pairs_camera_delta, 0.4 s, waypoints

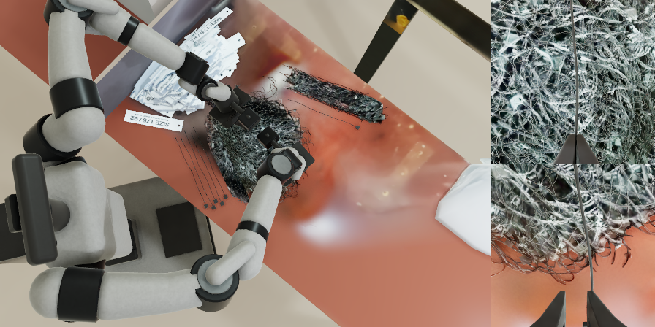R 111 17 1271, -1 18 98, 76 -64 12, 11. L -6 -100 1297, 40 55 74, -71 69 -13, 1. Camera 1368, 0 -18 -98

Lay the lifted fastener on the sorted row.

R: position x=-18 y=+1 z=-12 rotation rx=+0.0 ry=+0.2 rz=+1.3 grip=+19 | L: position x=+5 y=-4 z=+0 rotation rx=-0.3 ry=+0.1 rz=+0.1 grip=-1
